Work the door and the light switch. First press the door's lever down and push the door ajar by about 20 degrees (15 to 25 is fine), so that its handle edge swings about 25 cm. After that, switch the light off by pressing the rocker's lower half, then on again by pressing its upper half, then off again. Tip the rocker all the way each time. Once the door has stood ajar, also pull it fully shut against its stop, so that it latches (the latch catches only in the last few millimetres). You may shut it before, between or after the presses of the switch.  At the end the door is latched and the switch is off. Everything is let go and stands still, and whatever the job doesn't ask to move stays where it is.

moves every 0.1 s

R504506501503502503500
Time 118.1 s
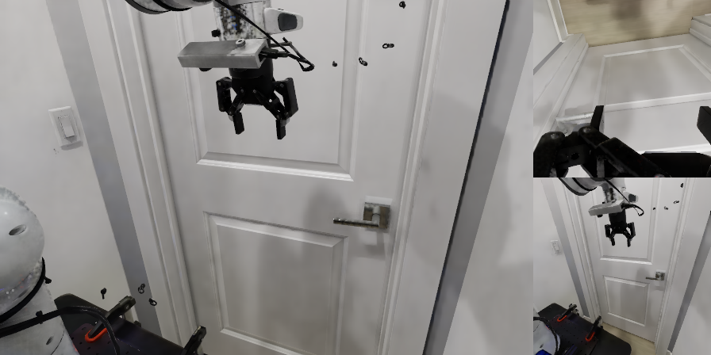C523 R498540385509598516413500550084e408461290

R508511503506505505500
R514520505511508509500
R519526507515511512500
R521530509516511513500
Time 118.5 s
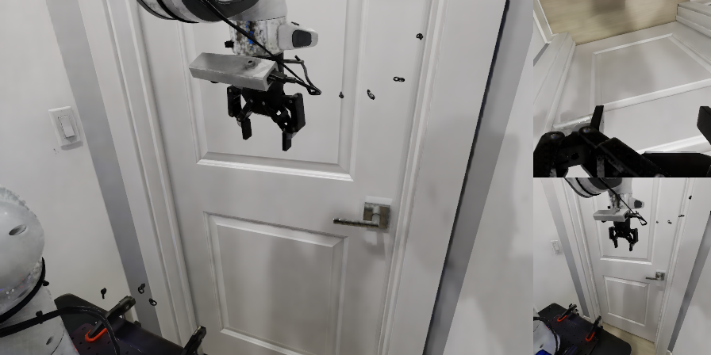C523 R500544386504597523417490556084e410461291

R522532510517511514500
R522531513516511513494
R523531514516511513494
R524530514515511512494
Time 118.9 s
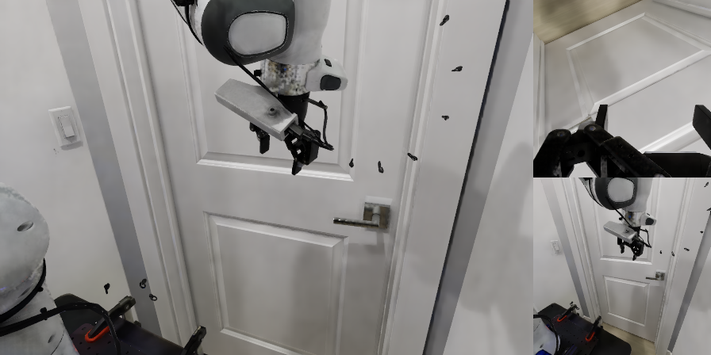C523 R507555388492591541430466563077e419459296

R525530513514511511500
R526530513513511510500
R528529514512511509500
R529528514511511508500
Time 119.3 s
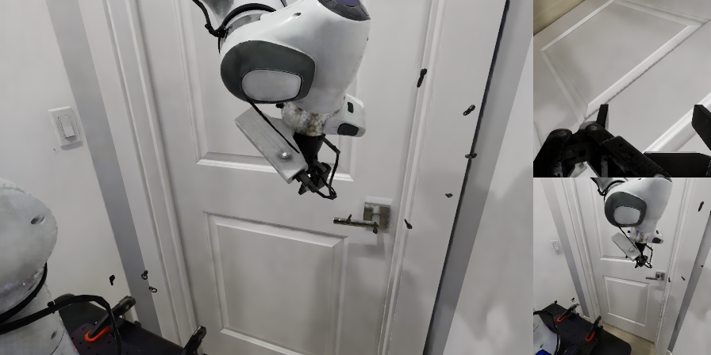C523 R512564391487583555444449564076e427458303

R531528514511512508500
R532529514510512507495
R532530514509512506495
R531530515509512505495
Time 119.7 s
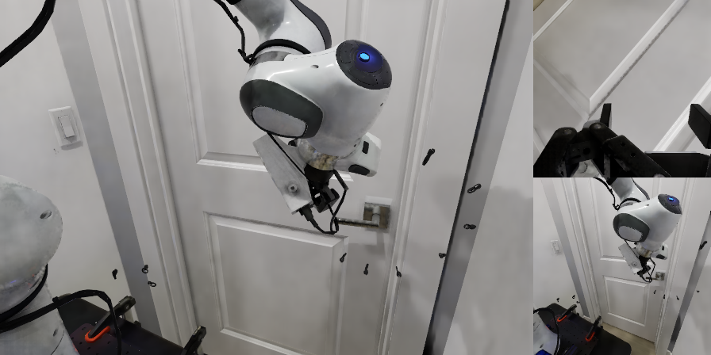C523 R519573394489575566458437565071e433459316

R530529515509512505500
R530529515509513505500
R531529515509514504500
R531529515509515503500
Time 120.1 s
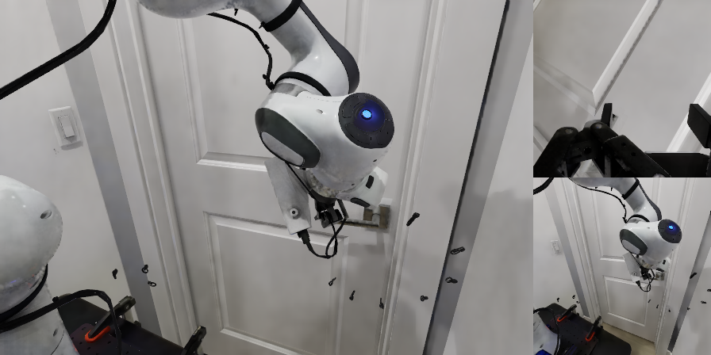C523 R525580397495568573470429564070e439461329

R532529514509516503500
R531529515509516503495
R531528516510517502495
R531528518510518502495
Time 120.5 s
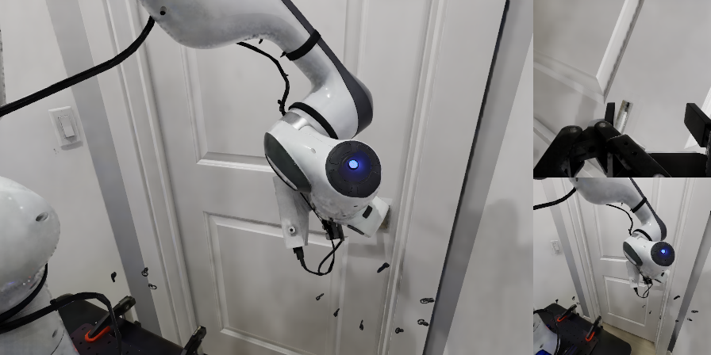C523 R533590402508561579487422561064e444467342

R530527518510519501500
R530527520511520501500
R529526521511520501500
R529524522511521501500
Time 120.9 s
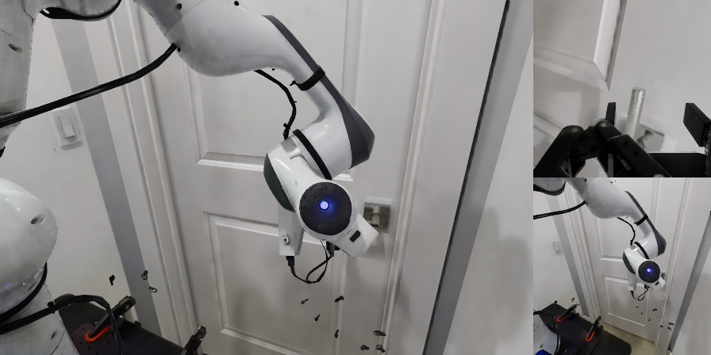C523 R540598408524553581502416554063e448473351

R529523523511522500500
R528521524511520500495
R525518522510518500495
R522514518508514500500
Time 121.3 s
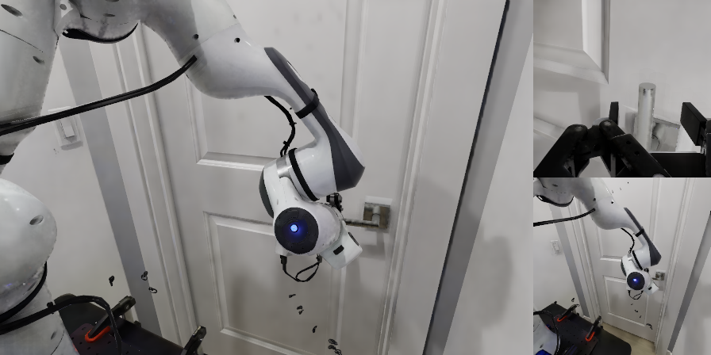C523 R545603414539546580513411545058e451478358

R520510516505509499500
R518507513503504498500
R517505511502502498500
R515504510
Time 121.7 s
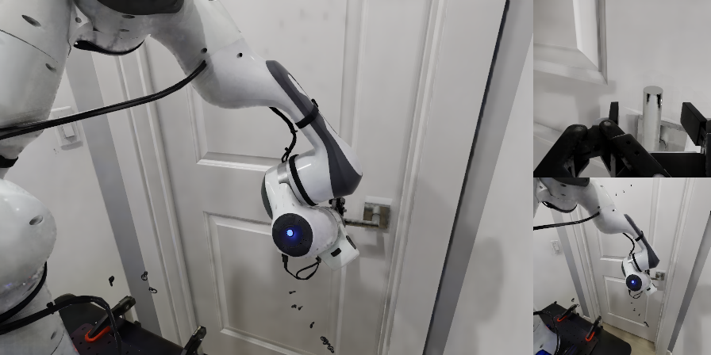C523 R549607418544543579515410541058e452483362

R513503508
R511503508
R511503508
R511504509
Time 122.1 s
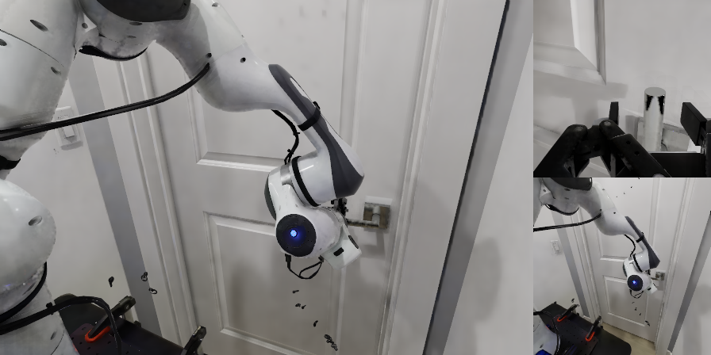C523 R550608420544543579514410541058e453484364

R509503507
R508502505
R507501503
R507500502
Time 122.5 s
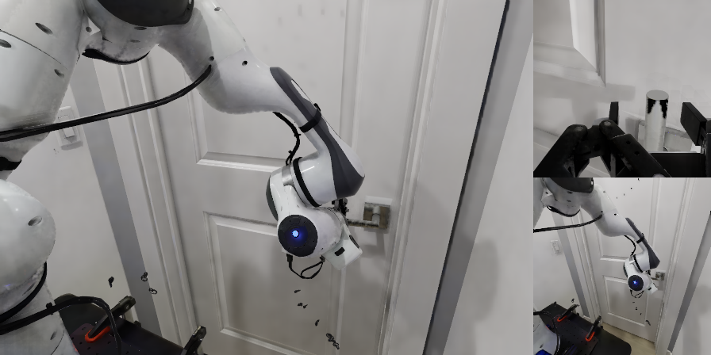C523 R551608421544543579514410541058e454486365

R506499501
R506499501
R505500501
R503500501
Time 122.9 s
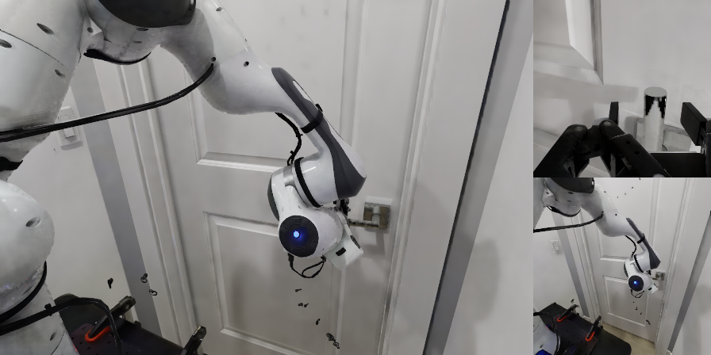C523 R552608422545542579515409540058e454486364

hold
hold
hold
hold
hold
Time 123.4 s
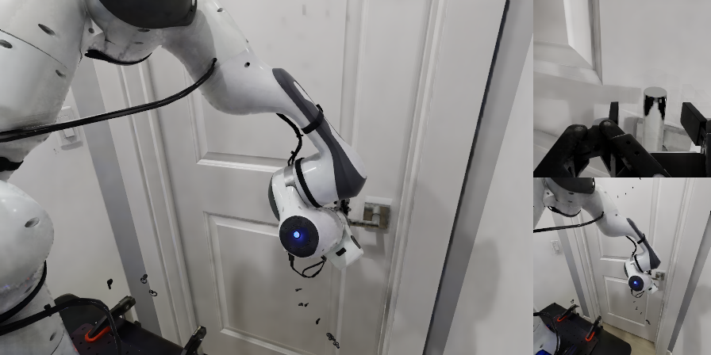C523 R553608422545541579515409539058e455486364

R501501499499500500460
R501501499499500500460
R501501499499499500460
R500502499499499499460
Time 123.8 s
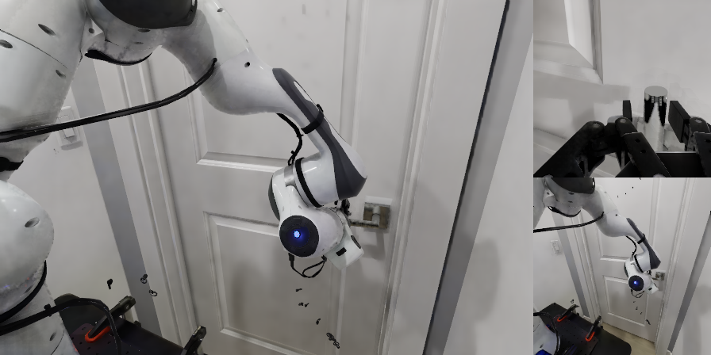C523 R553608422545542579515409540032e455486365

R500505499497497496463
R500508499495495492472
R501513498492492487480
R502517498489490482480
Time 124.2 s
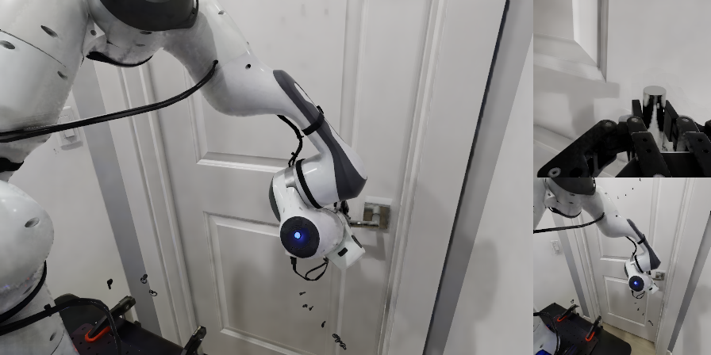C523 R553610422545542579508410544020e455487365

R504520498488488479480
R505522497487487477490
R506522496487487477490
R507522496486487477490
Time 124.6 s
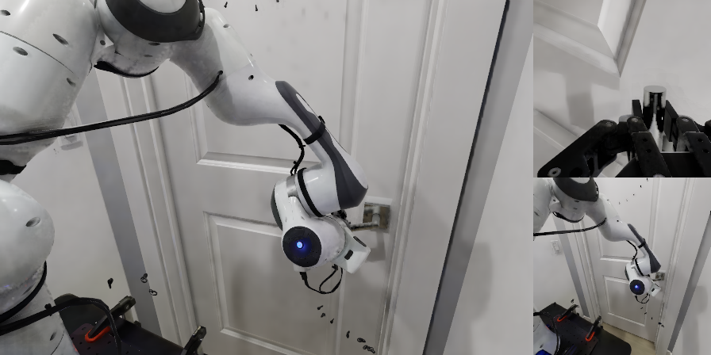C523 R554613421545542579489415552019e456490368

R509522495486487476490
R510522494485487476490
R511521495486487477490e505524515
R512520496486487478490e506524513
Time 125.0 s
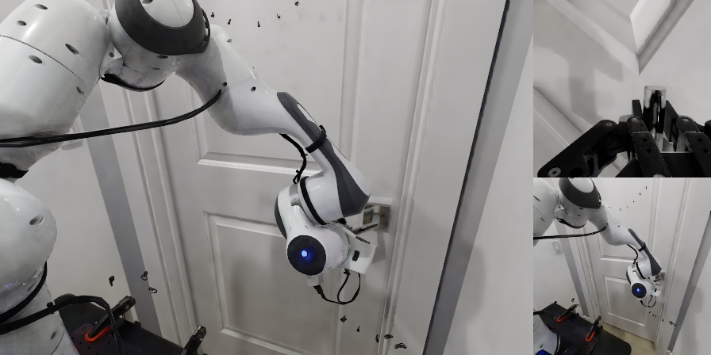C523 R557618421546542578464428559019e457496372

R513518501488488481490
R515515505490489484490
R516512515494491490490
R517509523497493494490
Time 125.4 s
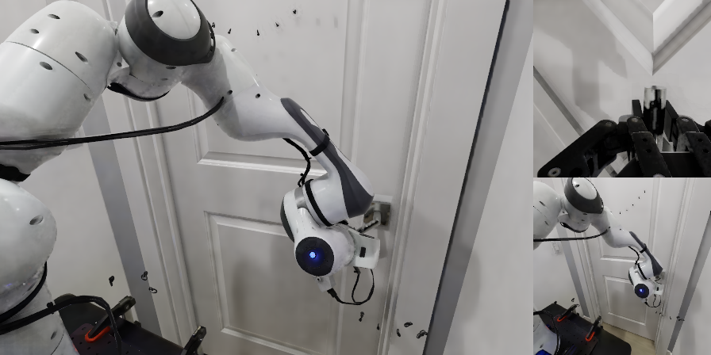C523 R560620423545542579453436561020e458499374

R515505529500496501490
R512502533503499507490
R510498535505502513490e509507498
R508496536505503516490e510504496
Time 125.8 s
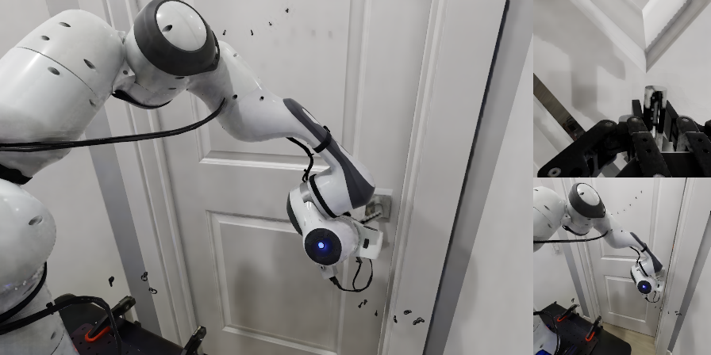C523 R564618434543540581457430557019e459503375

R506494535506504518490
R505493533506504519490
R504492531506504519490
R504492530505504519490
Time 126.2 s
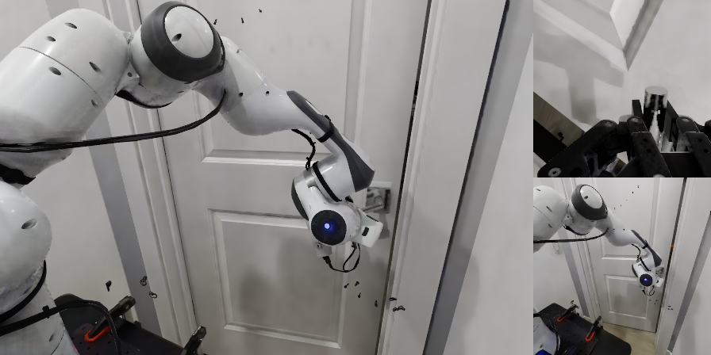C523 R566614445541540582474418552019e461504374

R505491530505504519490
R505490531505504519490
R507490533505504518490
R508491534505503517490
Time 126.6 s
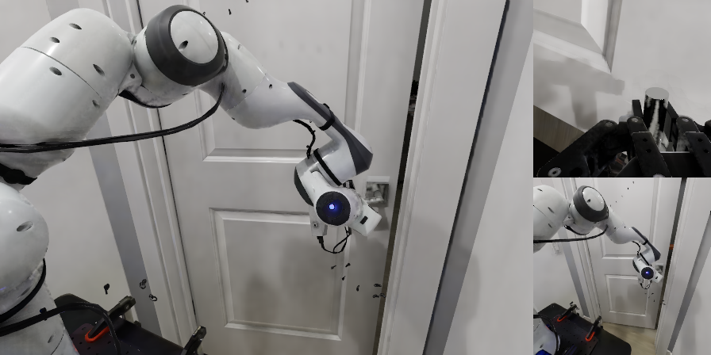C523 R567610454538541583494412547019e462505374

R509494536504501512490
R509498535502499509490
R507501530501498505490
R506502527500497503490
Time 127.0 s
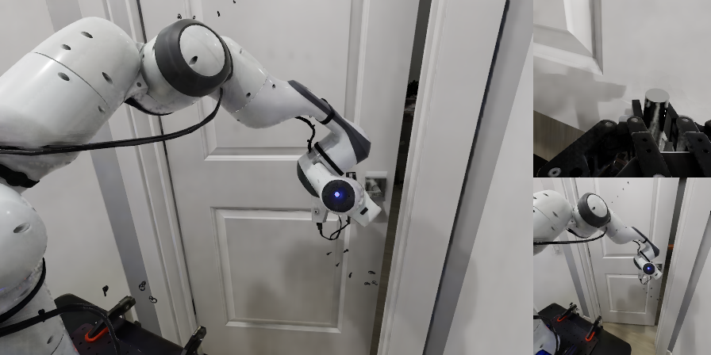C523 R569608463536541584501410544019e463508375

R505502523500497502490
R504503520499497502490
R503503518499497502490
R503503515499498502490
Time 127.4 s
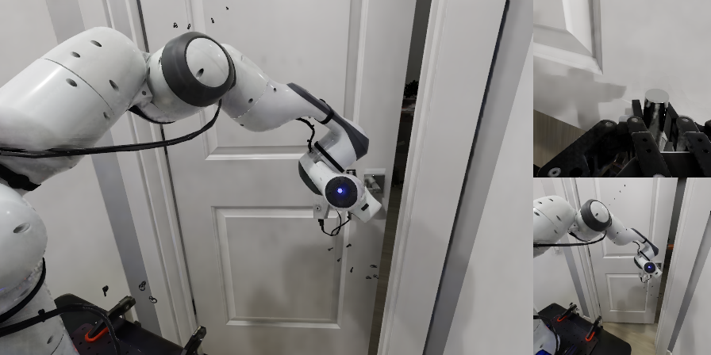C523 R570608467535541584501410544019e464512376

R502503514
R502503513499498501490
R502503513
R502503511
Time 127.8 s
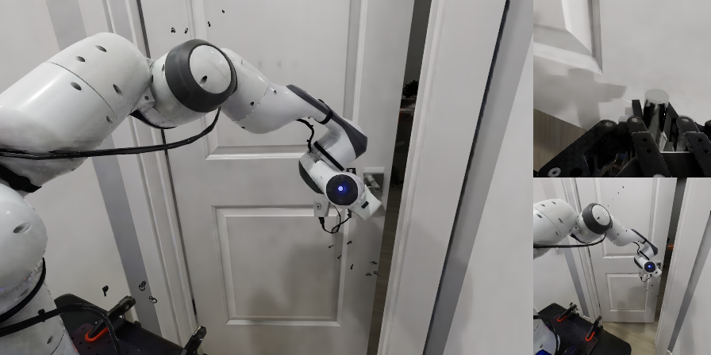C523 R571608470534541585500410544019e465514377

R501503508
R501503506
R500503504
R500503502
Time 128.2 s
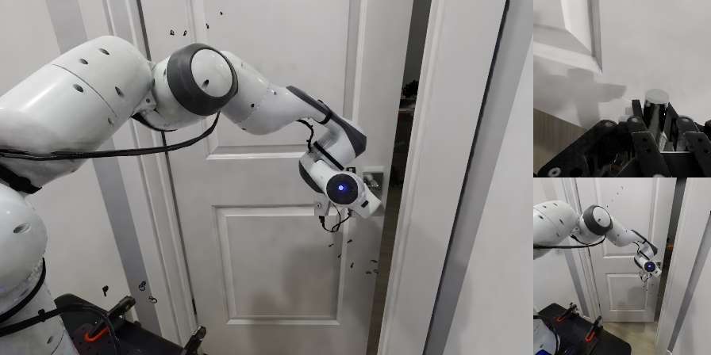C523 R571608472534541585500410543019e465516377

R500503502
R500503501
R500503500
R499503499
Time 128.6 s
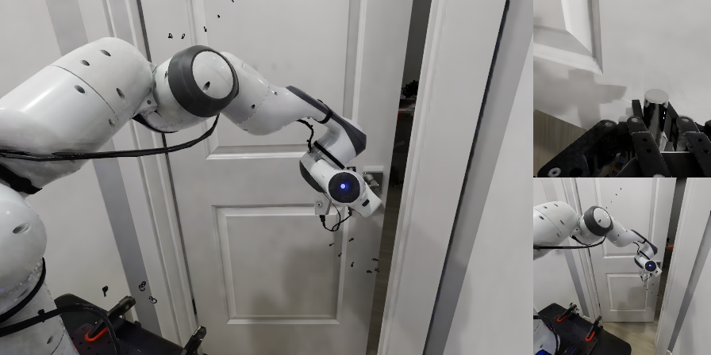C523 R571608473533542585501410544019e465516377

R499503499
R499503498
R499503498
R499503498
R499503498
R497503489
R496503479500501501490
R493503467500503501490
R490503456500504502490
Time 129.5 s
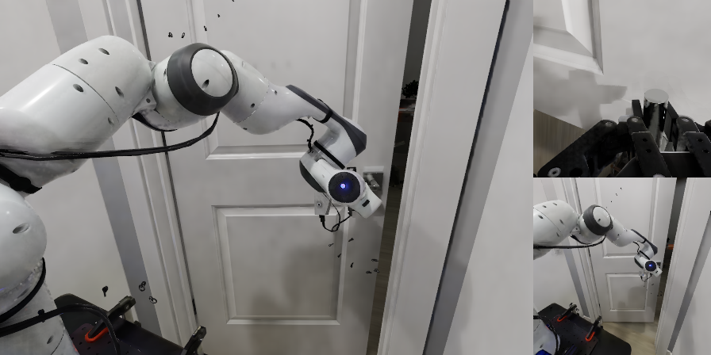C523 R571608471533542584502410544020e465515376

R488503448500505502490
R486502443501505501490
R484502442501505501490
R483501441502505501490
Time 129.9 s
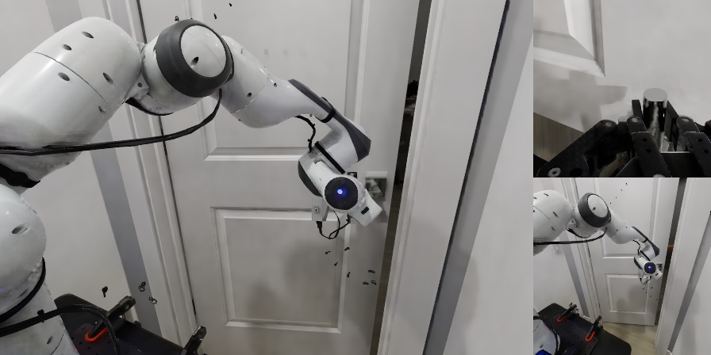C523 R569608460534544583505411545020e464507374

R482501442502506501490
R481500443502506500490
R480500444502506500490
R480500444502506500490
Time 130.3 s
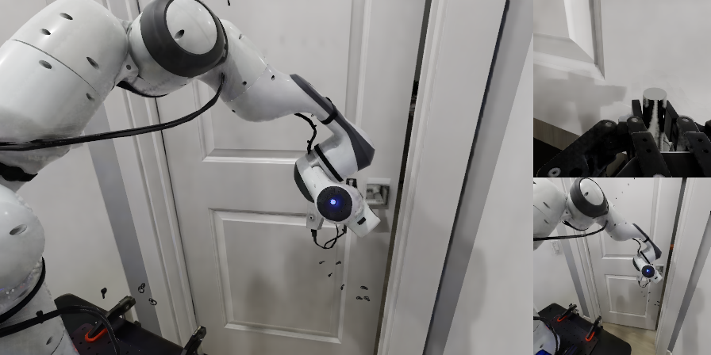C523 R565608448537543582509410543020e462499370

R478500445502506500490
R478500445501506500490
R477500446501506500490
R476500447501506500490
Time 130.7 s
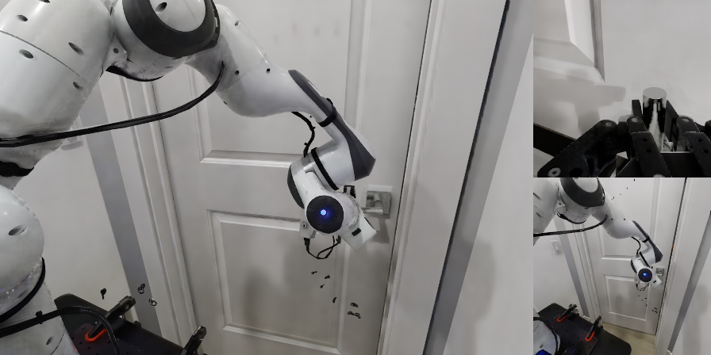C523 R561609438539544581512410543020e461493367

R477500450502506499490
R477499452502506499490
R482499463502504499490
R483499466501504499490
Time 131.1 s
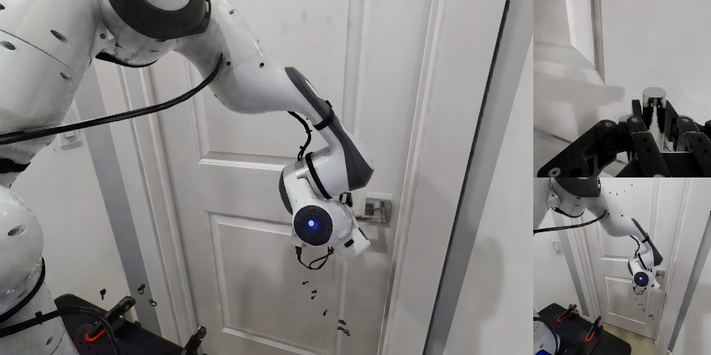C523 R556609428541544580515410542020e459488363

R485499470501504498490
R487499475501504498490
R488499476501504498490
R488499477502503498490
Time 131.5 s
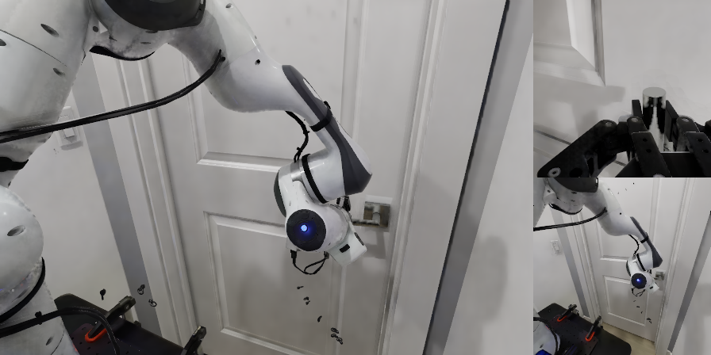C523 R553609423543544579517410541020e458485361

R488499478502503498490
R490499480501503497490
R490499481501503497490
R490499480501503497490
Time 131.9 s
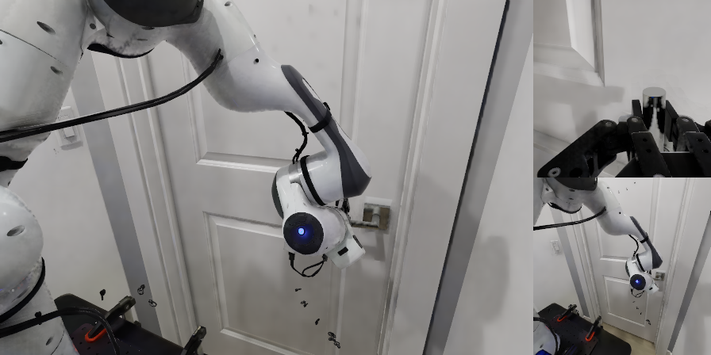C523 R552609422543544579517410541020e458485360

R488499478501504498490
R487499476501504498490
R487499476501504498490
R487499476501504498490
R487499476501504498490
R487499476501504498490
R487499476501504498490
R487499476501503498490
R487499476501503498490
R487499476500503498490
R490499481501503498530
R494498487501502498530
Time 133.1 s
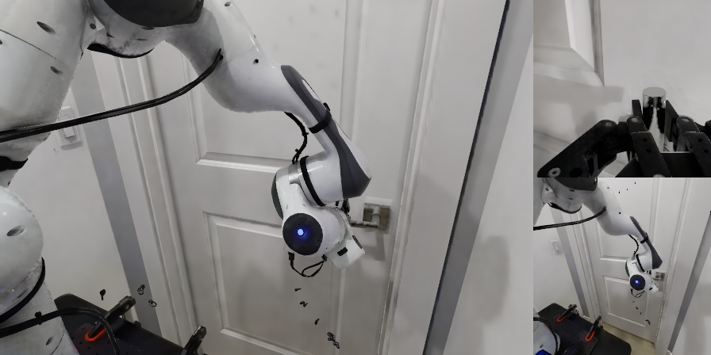C523 R552609421543544579518410540024e458485360

R494496487501502498530
R496491490501501497522
R493485486501501496514
R490479483501501496505
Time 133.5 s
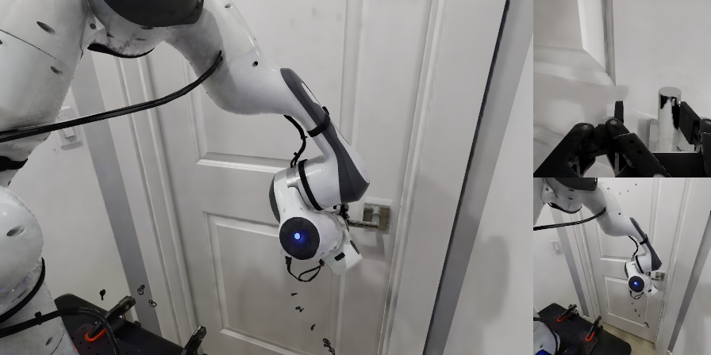C523 R551611419543545578519411541050e458484360

R481471479502501496500
R472465476502500496500
R455455484503496496500
R440446494503492496500
